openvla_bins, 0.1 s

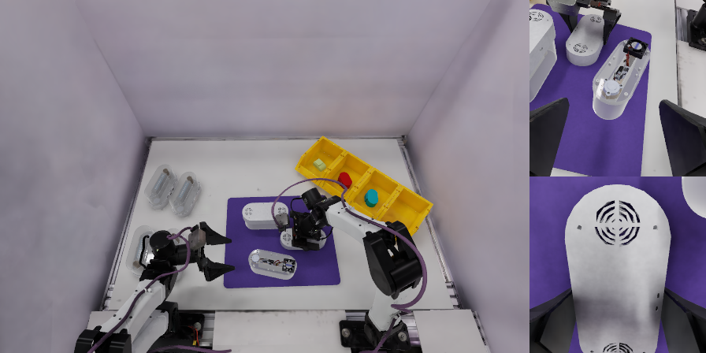R 139 220 1011, -41 52 75, -1 -82 57, 70. L -107 230 856, 98 -12 14, 19 72 -67, 86. Camera 989, -1 -55 -84

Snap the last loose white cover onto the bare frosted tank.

125 120 112 128 130 132 80 128 128 128 128 128 128 233
